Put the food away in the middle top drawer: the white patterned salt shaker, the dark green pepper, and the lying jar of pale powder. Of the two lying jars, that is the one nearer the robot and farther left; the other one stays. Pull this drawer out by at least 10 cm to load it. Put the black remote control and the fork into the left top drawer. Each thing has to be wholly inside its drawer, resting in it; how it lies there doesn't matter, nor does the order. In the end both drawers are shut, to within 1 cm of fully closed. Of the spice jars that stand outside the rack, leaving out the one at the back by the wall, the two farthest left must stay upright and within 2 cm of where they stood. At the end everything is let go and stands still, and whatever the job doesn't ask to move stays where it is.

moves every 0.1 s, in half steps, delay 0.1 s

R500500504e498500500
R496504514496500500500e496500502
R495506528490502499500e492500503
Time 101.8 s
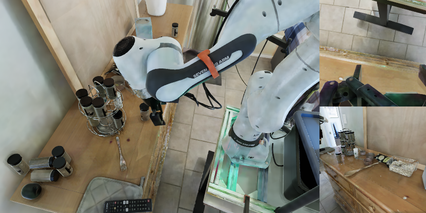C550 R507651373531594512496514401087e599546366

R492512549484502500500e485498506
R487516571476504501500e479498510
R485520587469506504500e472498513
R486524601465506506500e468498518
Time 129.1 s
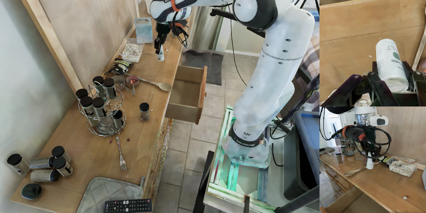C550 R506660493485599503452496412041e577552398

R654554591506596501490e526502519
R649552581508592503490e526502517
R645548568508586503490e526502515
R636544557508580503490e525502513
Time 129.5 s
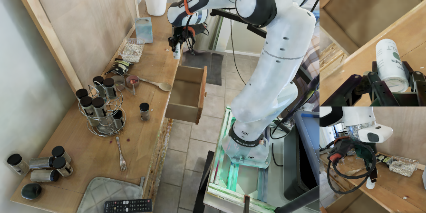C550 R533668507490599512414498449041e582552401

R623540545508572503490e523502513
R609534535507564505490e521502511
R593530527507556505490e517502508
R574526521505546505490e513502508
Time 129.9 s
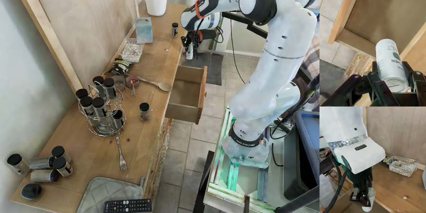C550 R549672512493598516403497477041e585552402

R556520517506536503490e509502505
R537514513506524503490e507502505
R519510510506514501490e503502504
R509508507504506500490
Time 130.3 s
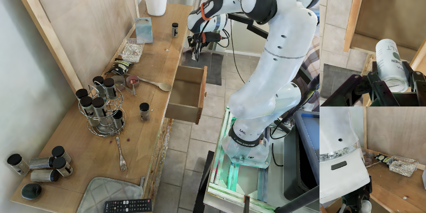C550 R557674514495598518400496493041e586552403

R501506506
R499506506
R499506506
R499506506
R500506504
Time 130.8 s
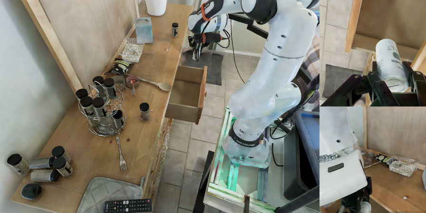C550 R557674514495598519400496493041e586552403

R502506504
R502504502
hold
hold
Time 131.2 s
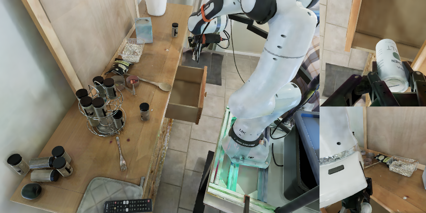C550 R557675514495598520400496493041e586552404

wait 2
R500528500502500502490
R500558500
R500580500502498504490
R498598500499498506490
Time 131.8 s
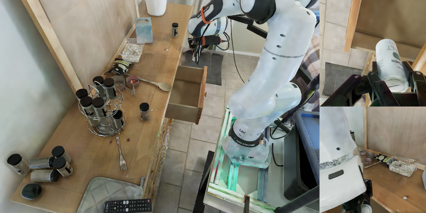C550 R557680514495598521400496493041e586554406

R498602502499498508490
R496596503499498508490
R495594507501498506490
R495594511
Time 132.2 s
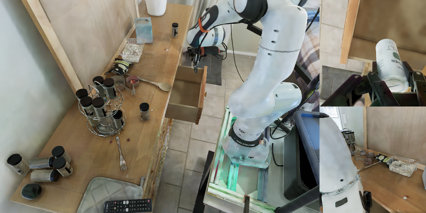C550 R557695514493597521400494493041e584558415

R493588511
R490590515502498500490
R489592521504500498490
R489584525504500497490
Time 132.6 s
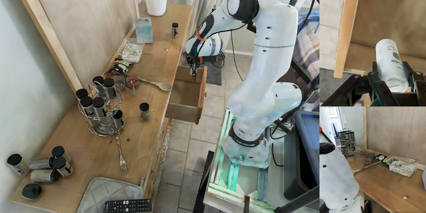C550 R556708514492597523400493493041e582565423

R489588527505500493490
R488592531505502491490
R490584531505502489490
R486588533505502489490
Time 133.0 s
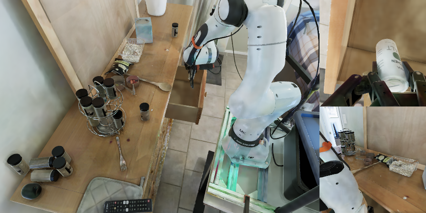C550 R554720516494597524400496493041e577573430

R486592535505502491490
R490574533505500493490
R490568533503500494490
R490562533
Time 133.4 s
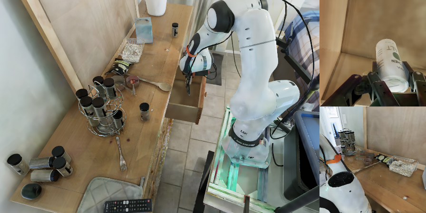C550 R551732518497597526400498493041e571582436

R490552533
R488548531
R491540525
R493536521
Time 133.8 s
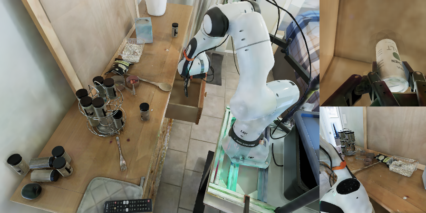C550 R549739520497597526400498493041e569588440

R498524518
R502514514
R505508513502500496514
R505502511502500496514
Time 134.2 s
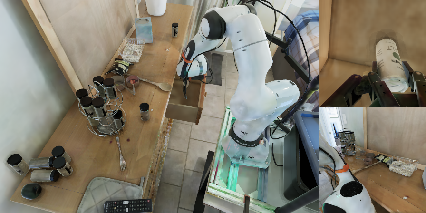C550 R548741521497597526400498493041e568591441

R507502509502500496514
R507502507500500496508
R505504505
R504506502
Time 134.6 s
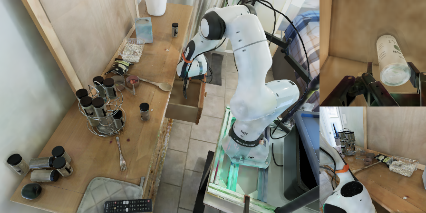C550 R549741523497596527400499493055e568591441

R502506498
R500506498
R502504498
hold
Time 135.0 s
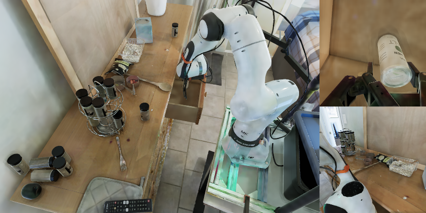C550 R549742523498596527400500493055e567592441

hold
R509474491
R518450486
R527424479
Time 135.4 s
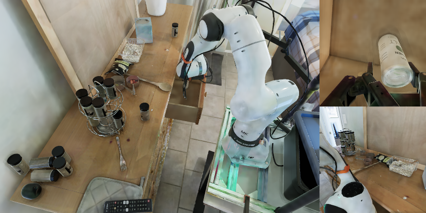C550 R550740524498596528400500494055e567590440

R532402470
R533384460494498501500
R532374451491496505500
R528366449491494509500
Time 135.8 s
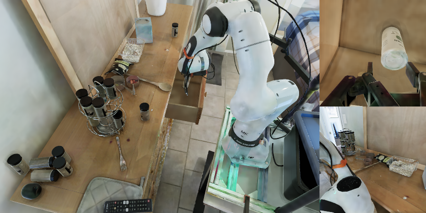C550 R552729523499596527400500495055e571582436

R525362447491494511500
R521358444490492513500
R515356441493492511500
R509352439495492509507
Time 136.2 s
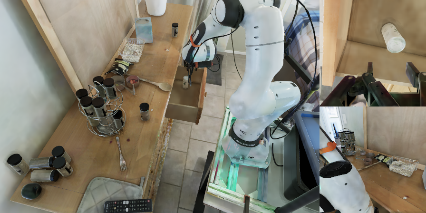C550 R555712520493597523400494495055e579569427

R504352436495492507507
R498350431497494506513
R496348429498494504507
R495346429500494502513
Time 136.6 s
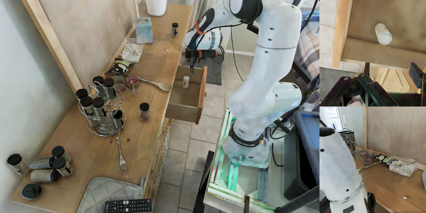C550 R553689514489597521401490494070e585557411

R495346429500496500507
R496346431500498500514
R496348431500498498508
R501392444502500498506
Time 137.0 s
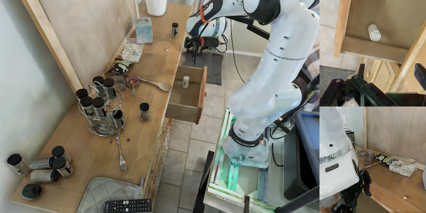C550 R551667507488597520401489492084e588550396

R505436458
R510478469
R511500479
R510504485
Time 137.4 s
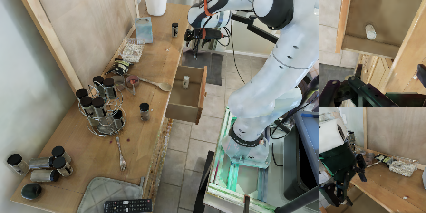C550 R551662504487597521401489493084e589548389

R509500489
R507496493
R508492497
R508492499
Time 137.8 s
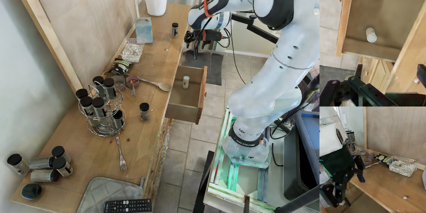C550 R551663503488597520401489493084e589548388

R508494501
R506498503
R503500504
R502502504
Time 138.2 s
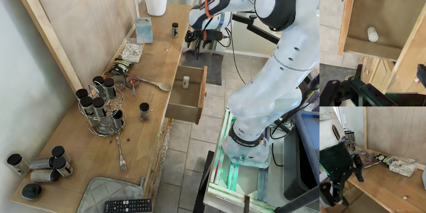C550 R552662502489597521401490492084e589547387

R500502504
R498502504
R498502504
hold
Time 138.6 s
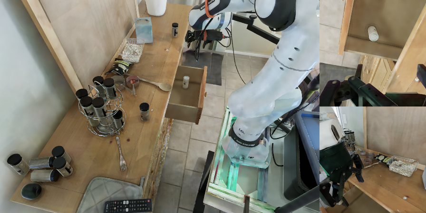C550 R552662502489597522401490492084e589547387

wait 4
R480496502500492500500e497502506
R424476495500470498500e489502505
R339448481505440495500e481502504
R248412451507406493500e469504502
R290426452503424492500e475504505
R248406415505404491500e469504502
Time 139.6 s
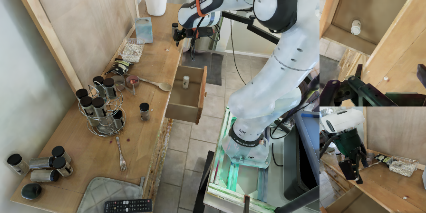C550 R520651496483596522411494455084e586548385

R216388367507380489500e464506502
R280412389505404491500e471504505
R246390332507388491500e464506500
R341428384505420493500e475504505
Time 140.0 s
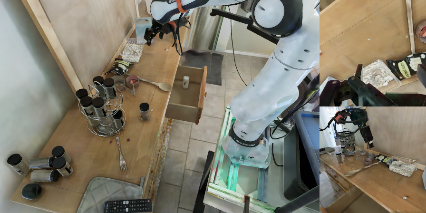C550 R482636475477596517444501417084e581548383

R306404323509398491500e468506502
R291384261513380492500e462506495
R336406305509404493500e468506498
R347396268509400493500e467506492
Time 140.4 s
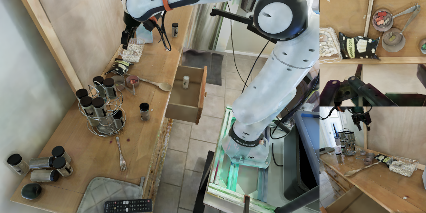C550 R456622447472595512487508401084e578548381

R379400270511402493500e469506492
R398406278511404495500e468506494
R426426326506426497500e474506497
R461458403502454496500e479506504
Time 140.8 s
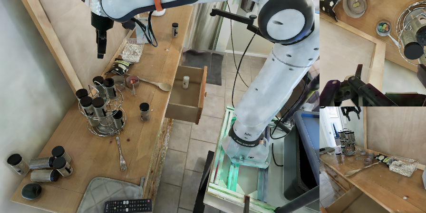C550 R439607410469595505532516407084e576548378

R486482468498474496500
R494498503499486494500
R497502510497490496500
R498502504497492496500
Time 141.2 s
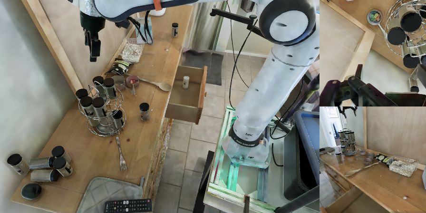C550 R438606409469595504537516409084e575549377

R500498500497492496500
R500496496496494498500
R499494494
R499496492
